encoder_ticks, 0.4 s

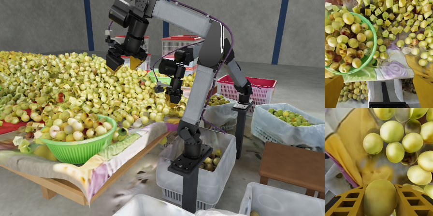R joints 62 132 120 -62 1 13, 242 103 453, 14 23 -96, 75 -66 -5, 29. L joints 14 77 98 -84 6 12, 271 396 670, 47 0 -88, 0 -100 0, 93. Camera -302 1019 823, 51 -79 -34, -84 -54 0
2754,3553,3417,1338,2058,2201,29,2203,2921,3158,1096,2120,2182,93

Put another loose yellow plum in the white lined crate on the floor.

2750,3539,3420,1344,2052,2198,26,2203,2921,3158,1096,2120,2182,93
